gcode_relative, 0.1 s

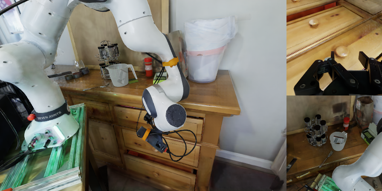R 425 -42 -152, 2 73 -69, -60 56 57, 61. Camera 220 -598 344, 26 85 -46, 94 -33 -9

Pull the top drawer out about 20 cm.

G91 G1 X0.0 Y0.0 Z0.0 A0.0 B0.0 C0.0 S60.1
